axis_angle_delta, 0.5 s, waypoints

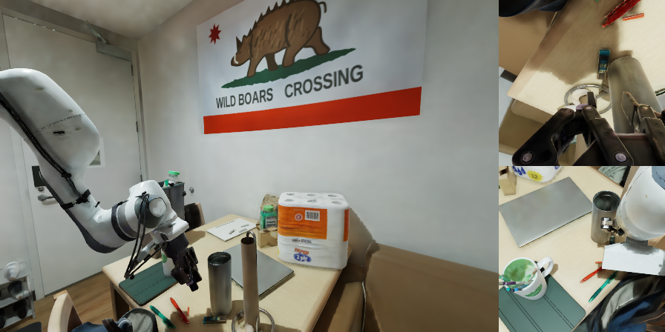R 536 -108 146, 26 -33 -91, 75 67 -2, 38. Camera 224 -624 575, 74 66 -11, 67 -75 -2

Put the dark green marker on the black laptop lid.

position: 1.9 -1.2 -11.2; rotation: 0.52 0.44 0.73 14.6; gripper: 3.9
